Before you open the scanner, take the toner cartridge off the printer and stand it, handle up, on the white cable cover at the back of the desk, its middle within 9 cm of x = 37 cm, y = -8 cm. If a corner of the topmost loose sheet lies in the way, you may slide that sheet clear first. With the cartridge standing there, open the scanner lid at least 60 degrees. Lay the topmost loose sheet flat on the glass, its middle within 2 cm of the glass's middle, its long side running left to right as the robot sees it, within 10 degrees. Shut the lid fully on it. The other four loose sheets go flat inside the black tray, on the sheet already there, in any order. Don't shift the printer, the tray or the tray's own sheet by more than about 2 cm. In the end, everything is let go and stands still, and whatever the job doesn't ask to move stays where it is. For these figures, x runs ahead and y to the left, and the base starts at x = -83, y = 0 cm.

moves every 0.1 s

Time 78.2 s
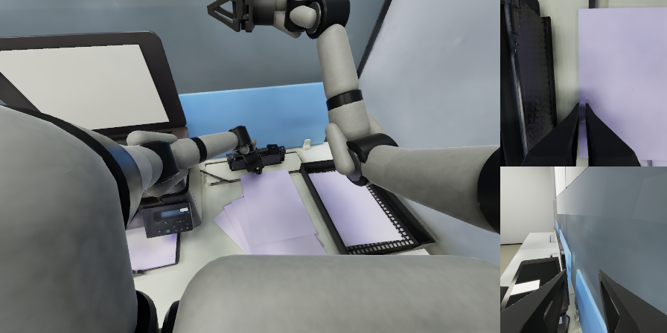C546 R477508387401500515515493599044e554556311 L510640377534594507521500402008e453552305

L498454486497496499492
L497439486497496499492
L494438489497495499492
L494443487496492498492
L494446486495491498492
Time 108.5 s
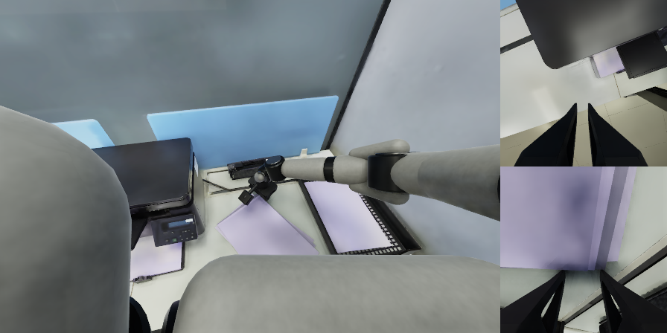C546 R515658358508599507432501573047e567558303 L373578284503597525599501484014e429493216

R493504499500497500500
R492502499500497500500
R487506499500495500500e489505500
R485505499500495501500
R486506496499496502500
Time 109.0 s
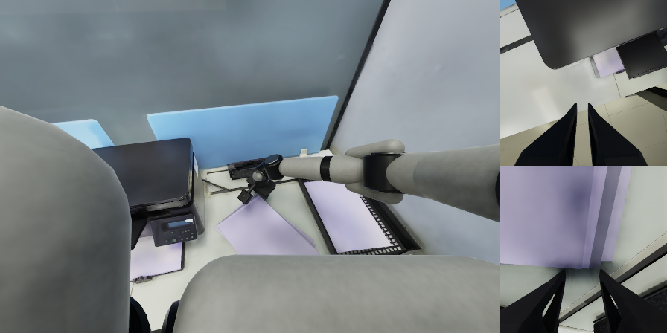C546 R513658360509599508429501571046e565559303 L373578284503597525599501484014e429493216

R488506495499497502500
R487506492499497502500e492506499
R491501494
R491506493e491506499
R500500500500500500500
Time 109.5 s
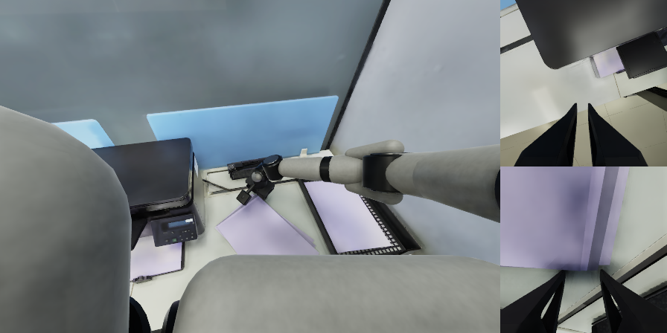C546 R512658359508599508428500570047e565559303 L373578284503597525599501484014e429493216

R500500500
hold
R498501498
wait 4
R501479498
R504458497499500501500
R511448487497501503480
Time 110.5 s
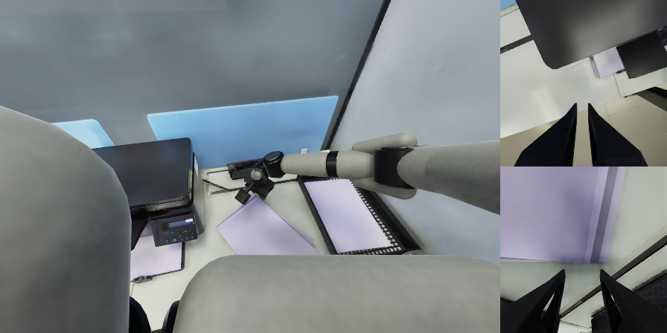C546 R511649356505600506427500569043e570554303 L373578284503597525599501484014e429493216

R521451480496502504480
R526459469494502504471
R527464465493503504484
R524471468494503503482
R523476473496502502494
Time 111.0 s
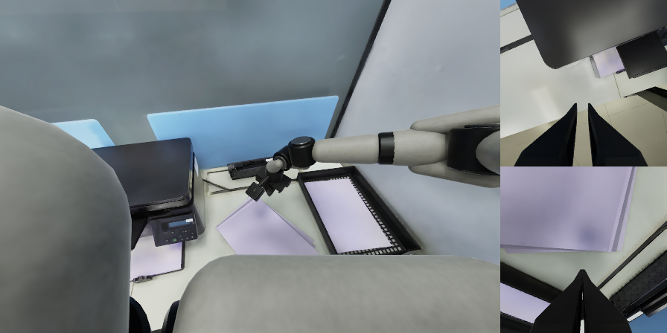C546 R520631340497600497429500570000e589539297 L373578284503597525599501484014e429493216

R521482474497502502500
R520484473497502503500
R521486473497502502500
R522487472498502502500
R521487472498501502500
